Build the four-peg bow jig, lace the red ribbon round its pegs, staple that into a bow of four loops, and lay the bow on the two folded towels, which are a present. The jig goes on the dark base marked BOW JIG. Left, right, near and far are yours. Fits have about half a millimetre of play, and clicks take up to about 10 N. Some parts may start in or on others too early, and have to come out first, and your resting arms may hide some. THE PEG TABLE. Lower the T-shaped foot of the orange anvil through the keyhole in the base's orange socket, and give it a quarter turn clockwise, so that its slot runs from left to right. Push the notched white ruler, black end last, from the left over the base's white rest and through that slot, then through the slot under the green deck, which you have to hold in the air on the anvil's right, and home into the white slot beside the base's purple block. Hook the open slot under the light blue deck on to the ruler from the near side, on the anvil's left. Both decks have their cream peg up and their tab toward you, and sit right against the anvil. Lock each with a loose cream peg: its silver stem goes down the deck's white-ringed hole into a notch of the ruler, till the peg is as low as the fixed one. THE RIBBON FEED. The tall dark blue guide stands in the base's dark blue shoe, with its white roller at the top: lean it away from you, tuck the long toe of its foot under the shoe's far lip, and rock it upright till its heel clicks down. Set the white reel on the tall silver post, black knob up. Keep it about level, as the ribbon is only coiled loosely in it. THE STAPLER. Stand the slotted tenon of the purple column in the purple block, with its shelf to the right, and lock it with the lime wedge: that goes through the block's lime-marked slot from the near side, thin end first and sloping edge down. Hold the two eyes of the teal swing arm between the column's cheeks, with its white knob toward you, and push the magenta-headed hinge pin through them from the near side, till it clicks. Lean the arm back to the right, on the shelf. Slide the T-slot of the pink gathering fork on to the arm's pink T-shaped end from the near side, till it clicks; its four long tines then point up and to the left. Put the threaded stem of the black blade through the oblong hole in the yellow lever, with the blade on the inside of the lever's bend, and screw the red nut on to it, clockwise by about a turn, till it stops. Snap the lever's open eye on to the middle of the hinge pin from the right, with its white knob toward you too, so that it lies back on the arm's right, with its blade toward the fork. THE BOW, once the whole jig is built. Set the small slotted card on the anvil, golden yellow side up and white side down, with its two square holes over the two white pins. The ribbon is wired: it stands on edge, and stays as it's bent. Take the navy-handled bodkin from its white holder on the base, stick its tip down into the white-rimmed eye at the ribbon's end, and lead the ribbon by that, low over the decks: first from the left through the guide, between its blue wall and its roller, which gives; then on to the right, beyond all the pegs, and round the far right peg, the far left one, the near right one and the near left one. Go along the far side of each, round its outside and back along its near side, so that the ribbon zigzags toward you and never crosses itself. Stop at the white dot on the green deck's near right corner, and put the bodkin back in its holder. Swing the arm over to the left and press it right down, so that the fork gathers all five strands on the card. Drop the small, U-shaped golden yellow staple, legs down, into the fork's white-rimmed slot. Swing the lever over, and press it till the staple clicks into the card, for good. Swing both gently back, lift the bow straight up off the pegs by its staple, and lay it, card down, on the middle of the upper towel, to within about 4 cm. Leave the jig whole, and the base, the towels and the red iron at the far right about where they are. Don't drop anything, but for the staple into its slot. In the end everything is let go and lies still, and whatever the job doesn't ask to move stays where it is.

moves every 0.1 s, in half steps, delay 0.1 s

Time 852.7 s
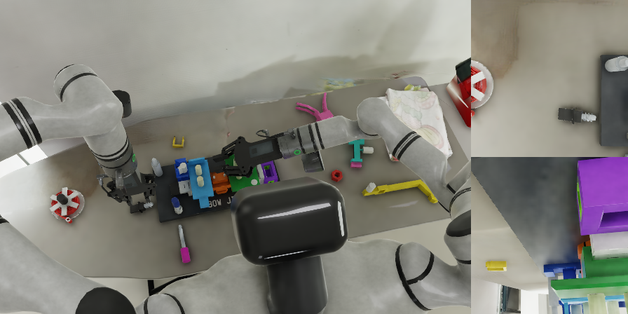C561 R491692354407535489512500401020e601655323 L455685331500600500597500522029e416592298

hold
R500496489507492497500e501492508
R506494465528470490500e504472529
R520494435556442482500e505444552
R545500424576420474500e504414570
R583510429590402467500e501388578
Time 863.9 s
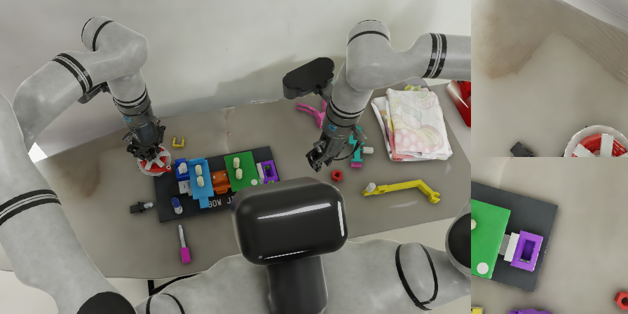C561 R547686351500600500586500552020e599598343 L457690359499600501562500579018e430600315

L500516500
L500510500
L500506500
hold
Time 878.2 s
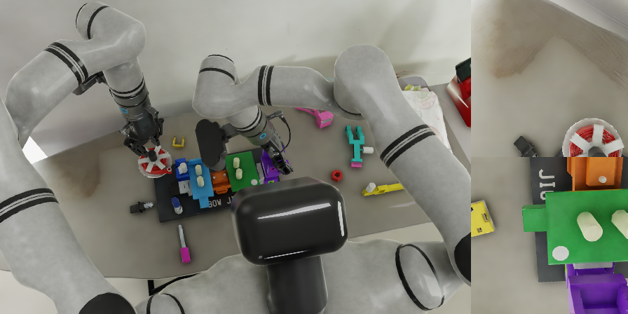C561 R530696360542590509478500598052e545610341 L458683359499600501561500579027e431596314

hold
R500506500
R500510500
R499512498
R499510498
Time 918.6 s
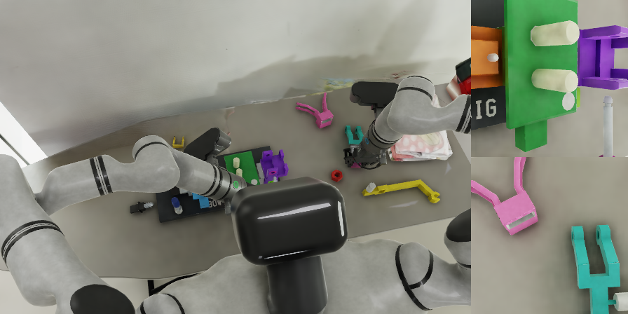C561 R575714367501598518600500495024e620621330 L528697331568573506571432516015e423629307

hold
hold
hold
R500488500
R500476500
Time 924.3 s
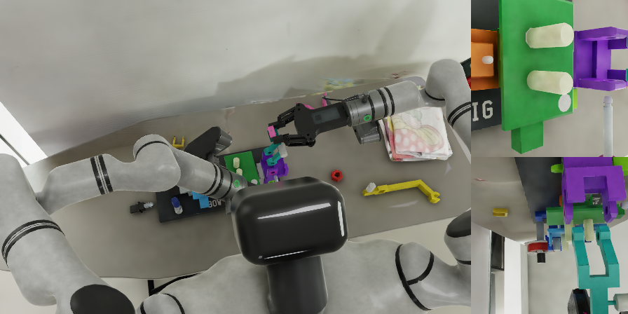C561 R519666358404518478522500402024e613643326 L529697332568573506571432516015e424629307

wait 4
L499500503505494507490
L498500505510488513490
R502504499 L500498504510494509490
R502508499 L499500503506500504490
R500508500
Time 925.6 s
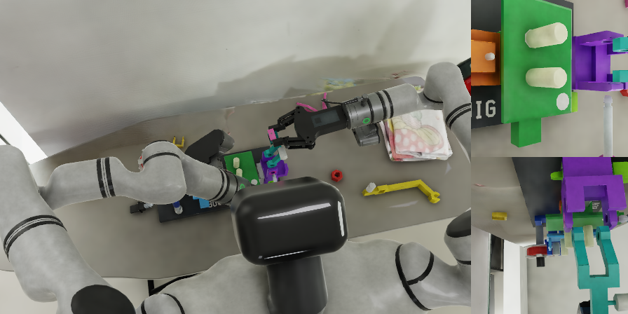C561 R520668358404518478522500402024e612643326 L529697332564576513574435517015e425627309

R500506500
hold
hold
hold
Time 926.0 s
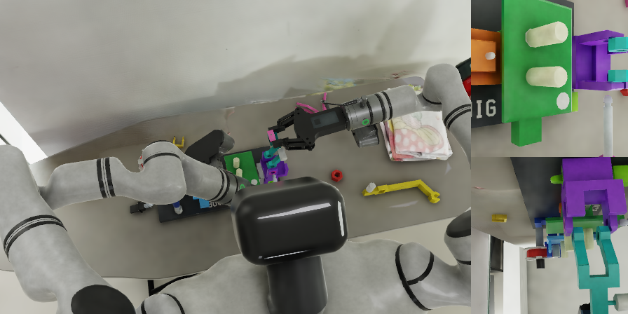C561 R520669358404518478522500402024e612644326 L529697332563576513574435517015e425627309

hold
R500504500
R500508500
R500510500
R500508500
R500508500
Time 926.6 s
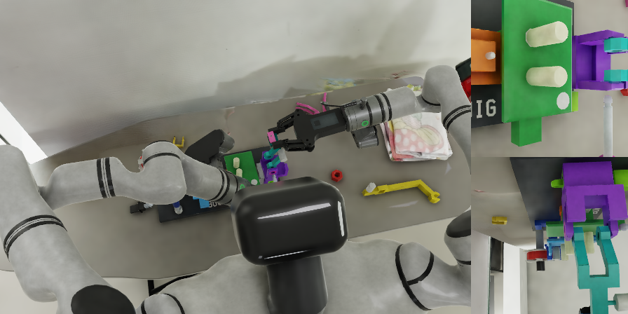C561 R520671358404518478522500402024e612644326 L529697332563576513574435517015e425627309

R497510499
R497510499
R500506500
hold
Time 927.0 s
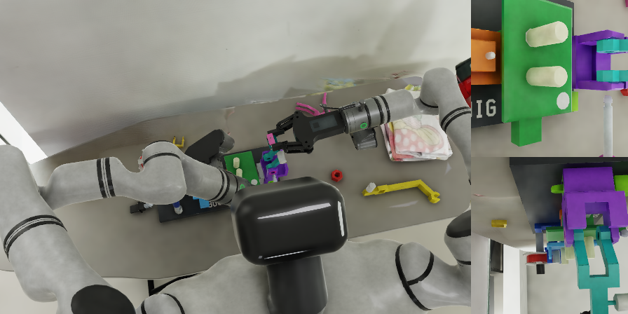C561 R520673357404518478522500402024e611645326 L529697332563576513574435517015e425627309

hold
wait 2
L497500508
L496500517
L496498521
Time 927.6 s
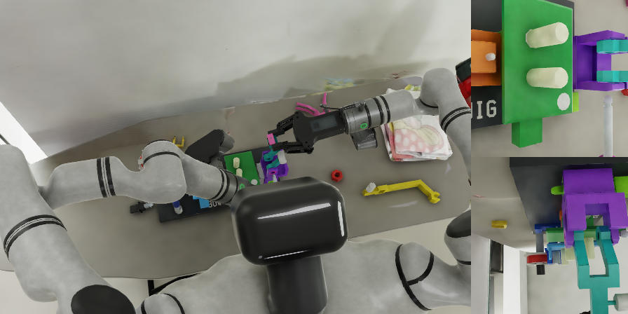C561 R520673357404518478522500402024e611645326 L528697333563576513575435516015e425627309

L497496519
L497498514
L496498517
L496498517
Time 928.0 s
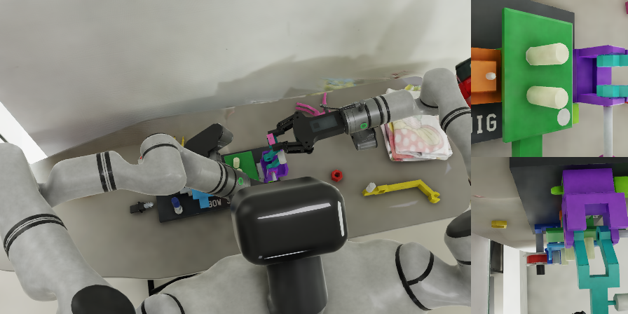C561 R520673357404518478522500402024e611645326 L528697335563576513575435516015e425626310

L496498517
L497498512
L498498505
hold
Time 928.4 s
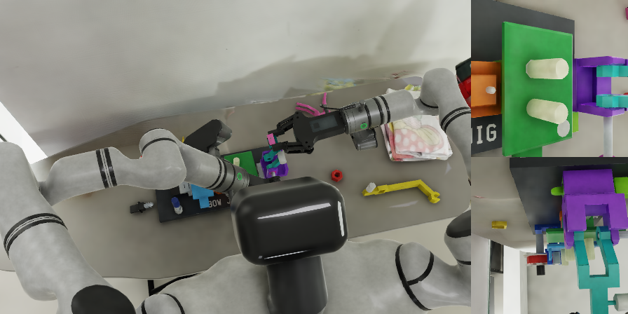C561 R520673357404518478522500402024e611645326 L527697338563576513574435517015e425626310

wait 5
L496500517
L493500529
L495500524
L498500516
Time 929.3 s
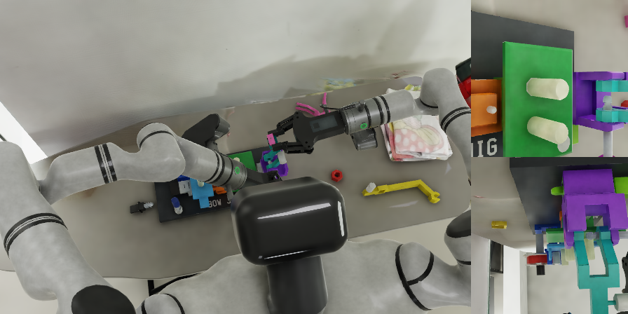C561 R520673357404518478522500402024e611645326 L526697341564576513574435516015e425626310

L497500519
L497500519
L496500517
L496500521
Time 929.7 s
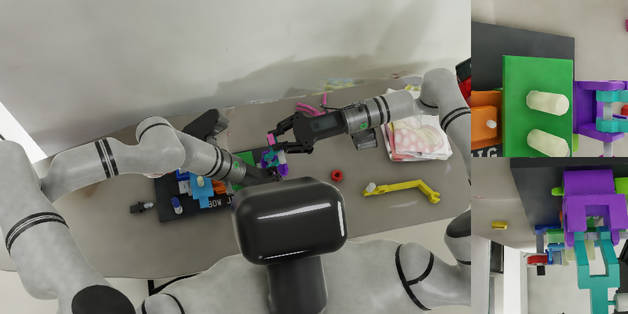C561 R520673358404519478522500402024e611645326 L526697343564576512574435517015e426626311

L497500519
L497500523
L496500521
L498500512
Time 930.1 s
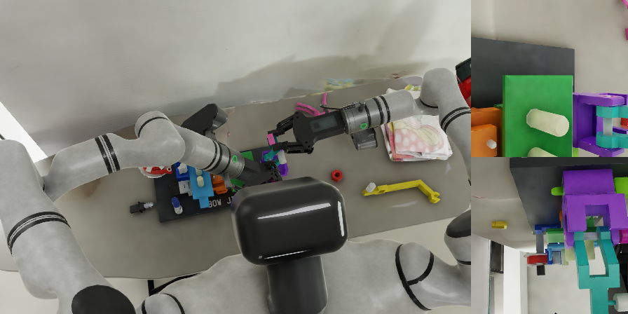C561 R520673358404518478522500402024e611645326 L525697347564576512574435517015e427626311

L500500504
L500500504
L500500504
L500500504
L500500504
L500500504
L500500504
L500500504
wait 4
R511502504501500497508 L499500503502500499508
R522502506 L500500500
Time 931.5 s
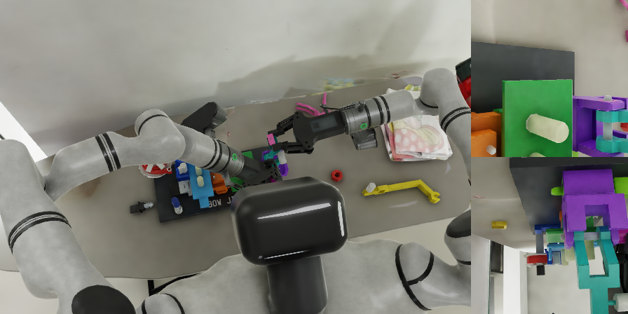C561 R520673357404518478522500402024e611645326 L525697347563576512574435517015e427626311

R532504508502500495500 L501500497
R522506506
R520508506 L499498498500500500514
R525512507500502496500 L499498498500500500507
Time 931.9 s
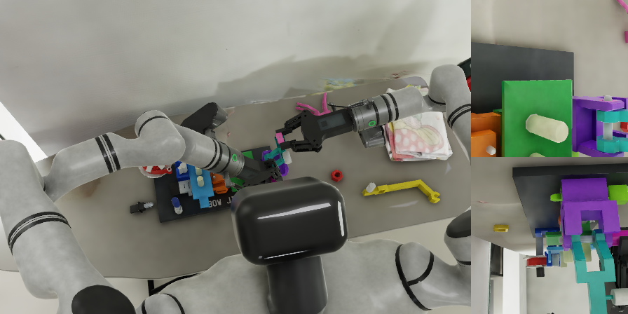C561 R524673358405520478523500403024e612643327 L525697348564576513574435516017e427626311

R527512508501502493500 L501500493
R523512508502500495500 L503502492
R520514506 L495496493
R518514505500500496500 L491490493
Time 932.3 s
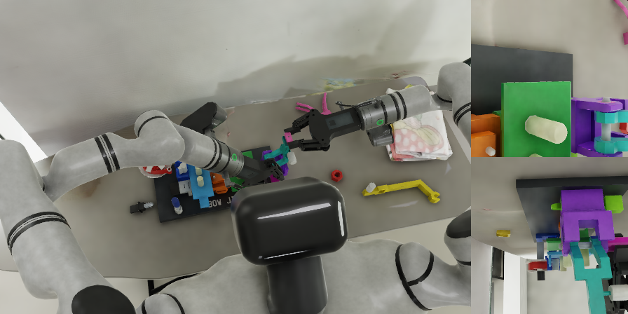C561 R528674359405522478523501403024e612642327 L525697347564576514574435516023e426626311

R518516505499502494500 L488486497
R515516504499502494500 L488488497
R515518504 L489490496
R517518504 L489492496
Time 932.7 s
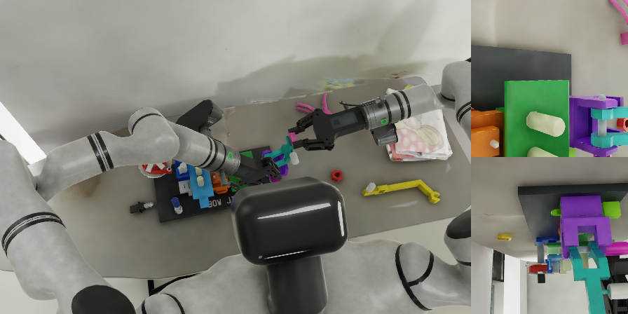C561 R531674360405523478522500403024e612641328 L523694347564576513574435516023e425624310

R512516503502500495500 L492494497
R510514502 L495494498
R511516504 L494492496
R511518504 L492492497
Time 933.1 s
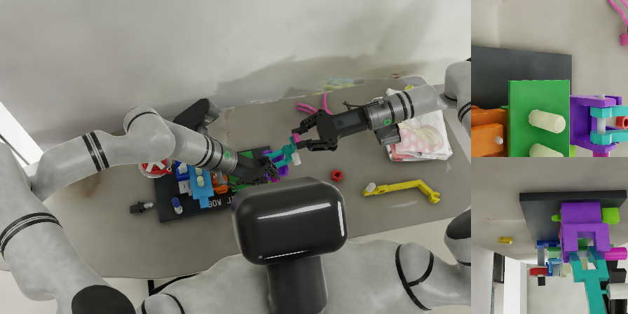C561 R533676360405523478522501403024e612641328 L522693347564576513574435516023e424623309

R511516504499502494500 L492494497
R511516504499502494500 L492494497
R512518503 L494492496
R512518503 L492492497
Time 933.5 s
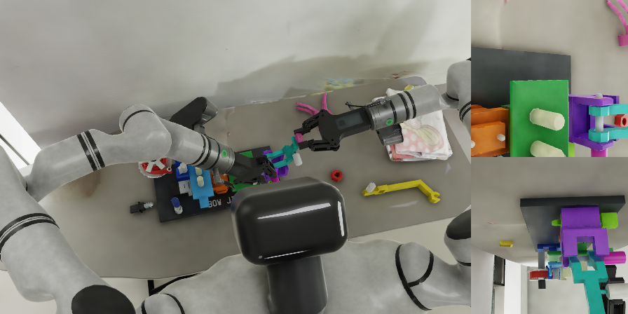C561 R534676361405524479522501403024e612641329 L521691346564576513574435516023e423622309

R511518504 L494494496
R511516504 L492494497
R508516503499500494500 L494492496
R508514503 L495494498
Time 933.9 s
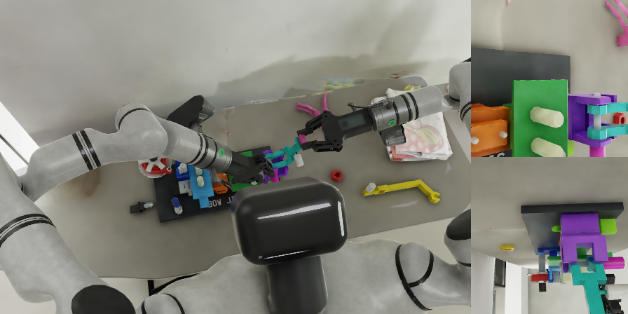C561 R535678361405525479522501402024e611640329 L520690346564576513574435516023e422621308

R505514502 L497498497
R505512502
R505512502
R505512502
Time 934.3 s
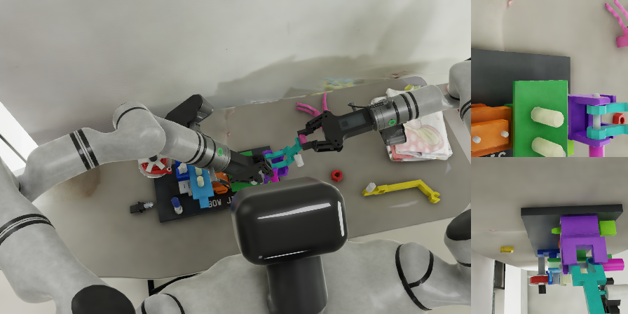C561 R536678361406526479522500403024e611640330 L519689346564576513574435516023e421621308

R504512500
R503508501
R503508501
R503508501
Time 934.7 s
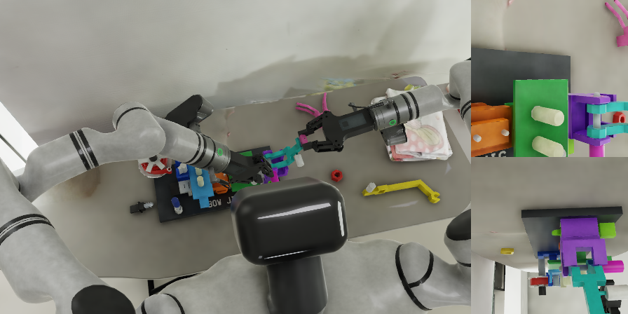C561 R536679361406526479522501403024e611640330 L519689346564576513574435516023e421621308

R500506500
R500506500
R500504500
R500504500
R500504500
R500504500
R500504500
R500504500
R500504500
R500504500
R500504500500500500514
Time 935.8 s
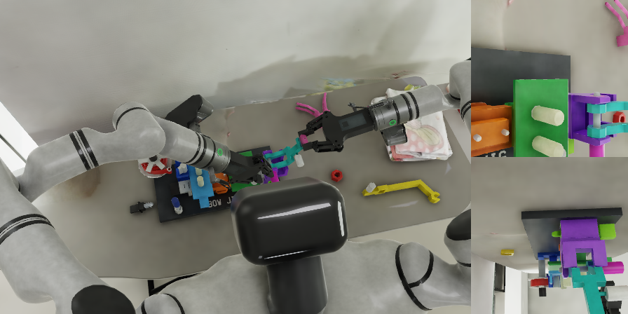C561 R536679361406527479522500403024e611640330 L519689346564576513574435516023e421621308

R500504500500500500510
R498498501501500502506
R498496501
hold
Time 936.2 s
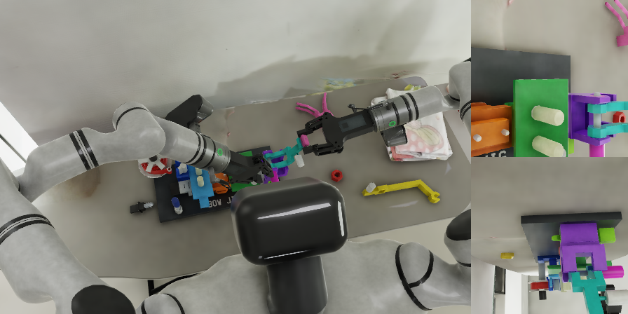C561 R536680361406527479522500402034e611640330 L519689346564576513574435516023e421621308

hold
R500486500
R501474502
R504472505
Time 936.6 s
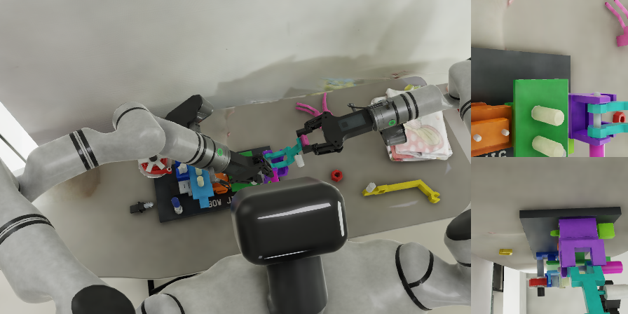C561 R536678361406527478523500403034e611640330 L519689346564576513574435516023e421621308

R503482503
R503480503
R503476503
R503472503
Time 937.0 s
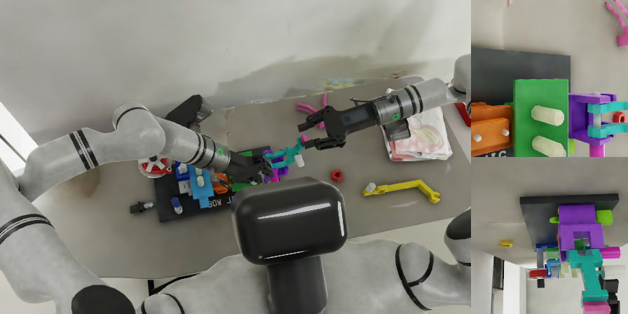C561 R536673361406527478523500403034e614638329 L519689346564576513574435516023e421621308

R503482503
R503492503
R503500503
R503502503
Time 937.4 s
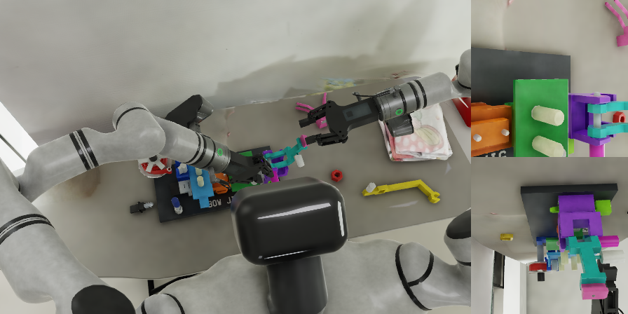C561 R536670361406527478523501403034e615637328 L519689346564576513574435516023e421621308

hold
hold
hold
L472480497506514504514
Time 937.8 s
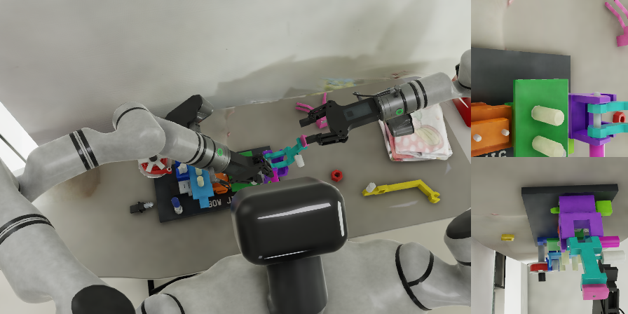C561 R536670361406527479522500403034e615637328 L519689346564576513574435516023e421621307

L444462492514526507514
L427466497517526508509
L425480493516528511500
L427486492516528511500
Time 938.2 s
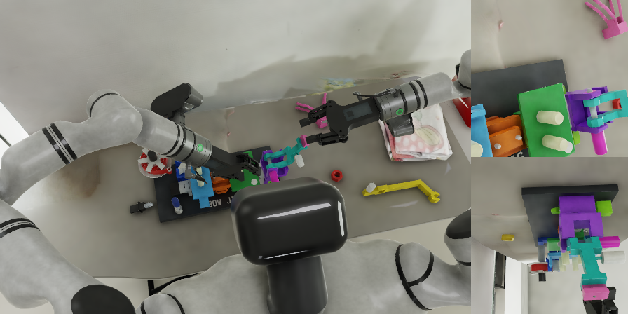C561 R536670361406527479522500403034e615637328 L509683344562578509578438494036e416617303

L429488492517528508500
L427494492517528508500
L427498492515528509500
L429500492516528511500
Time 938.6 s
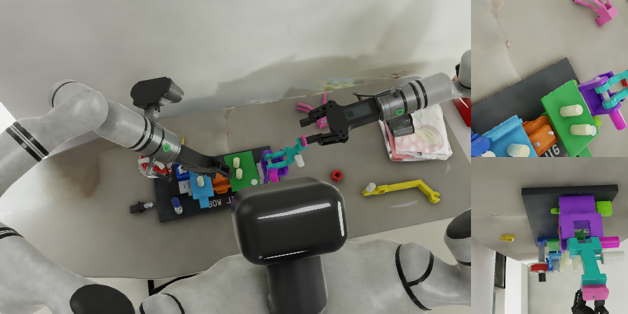C561 R536670361406527479522500402034e615637328 L494681342559581506578446468036e412615297

L429502492517528510500
L430504493517528508500
L429506492515526509500
L431508491515528509500
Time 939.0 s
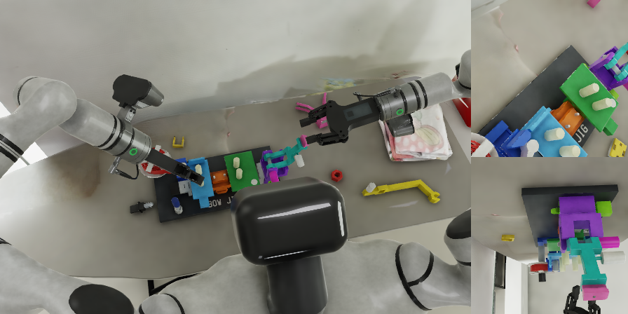C561 R536670361406527479522500402034e615637328 L482681341555583504572455447036e409614293

L431510491517528508500
L431512493517528508500
L429514492517528510500
L429516492517528510500
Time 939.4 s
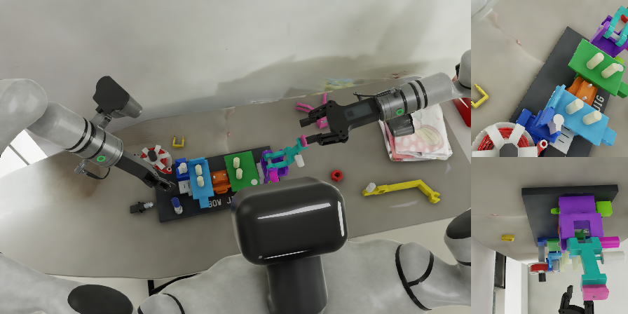C561 R536670361406527479522500402034e615637328 L466683339550586503558469424036e406614287

L427520492516528511500
L427524492515526509500
L431524491517528508500
L432528490515526509500
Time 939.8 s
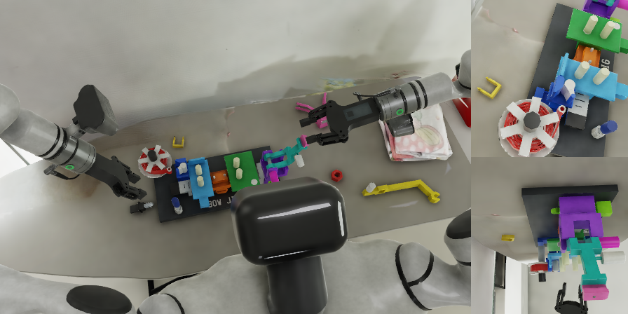C561 R536670361406527479522500402034e615637328 L452687338546589504540484410036e404615283

L442528492512522508500
L456522495509516507500
L468522496508512503500
L475522498507510501500
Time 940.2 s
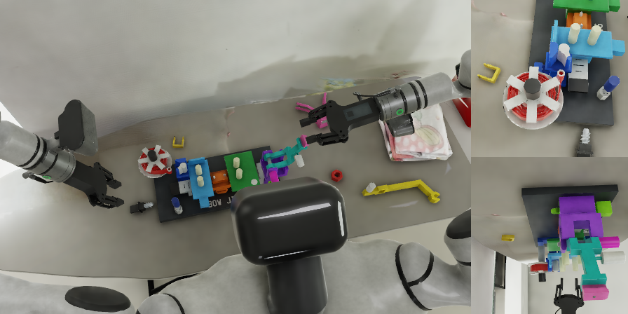C561 R536670361406527479522500402034e615637328 L441691336542591505526494404036e403616279

L480522498505506502500
L485516500503506503500
L486514502503506503500
L489512500
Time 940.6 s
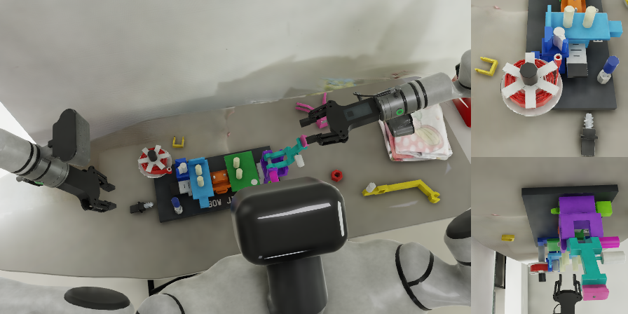C561 R536670361406527479522500402034e615637328 L437695336541591506520498402036e403618278

L490512498503504501500
L488514498
L488512498503504501500
L491508500
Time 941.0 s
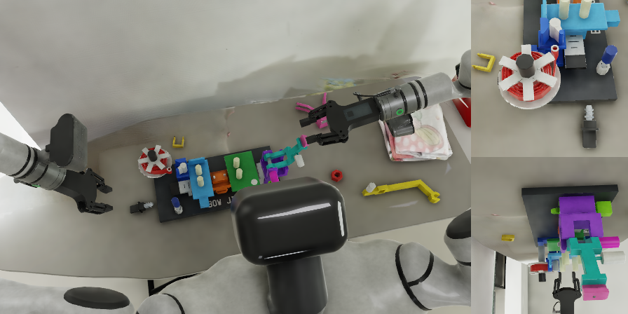C561 R536670361406527479522500402034e615637328 L435697335540591507517500401036e403619277

L496506500
hold
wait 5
L521522504
L540540507
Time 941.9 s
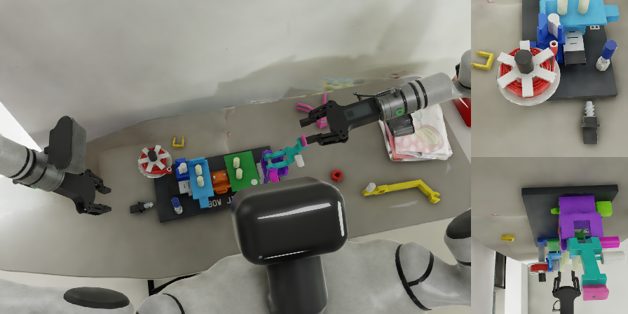C561 R536670361406527479522500402034e615637328 L435699336540592507516501401036e403620277

L549544507
L538534507
L528528505
L521524504
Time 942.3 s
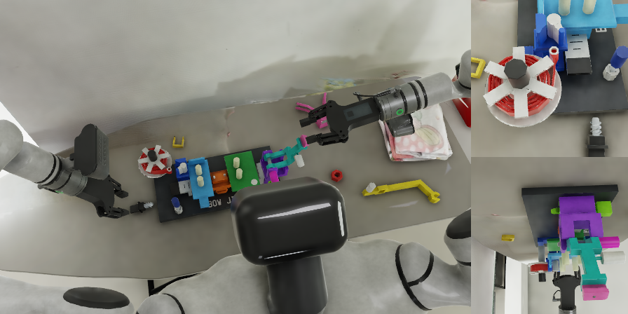C561 R536670361406527479522500402034e615637328 L442707337540592507516500401036e405625279

L517522504
L512514502
L507512501
L507512501
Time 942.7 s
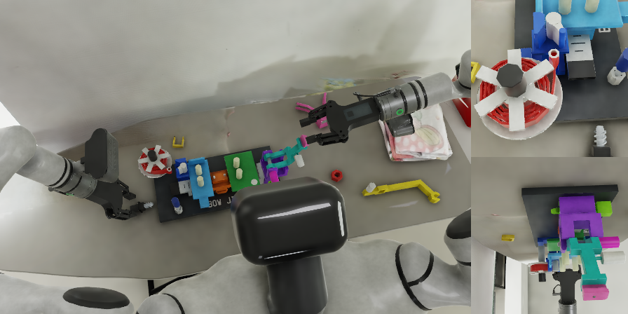C561 R536670361406527479522500402034e615637328 L445710337540591507516501401036e405627279

L507514501
L507512501
L507512501
L507512501
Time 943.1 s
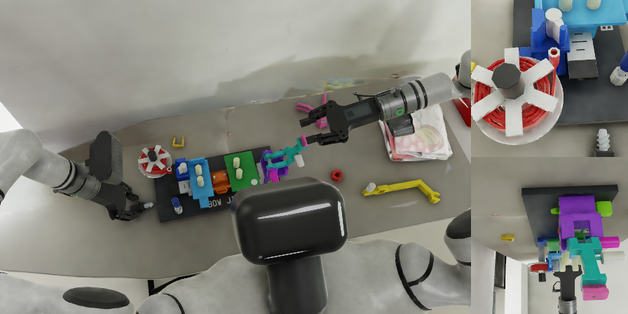C561 R536670361406527479522500402034e615637328 L446713338540591507516501401036e406629280

L504508500
hold
L500500500498500501464
L500500500498500501464
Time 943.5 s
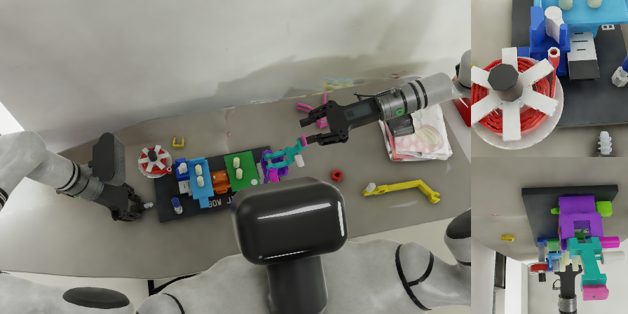C561 R536670361406527479522500402034e615637328 L447714338540591507516500401030e406629280

L501498502500500500476
L500500500500500500479
L500500500500500500479
L500498500500500500479
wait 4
L500478500
L500458500
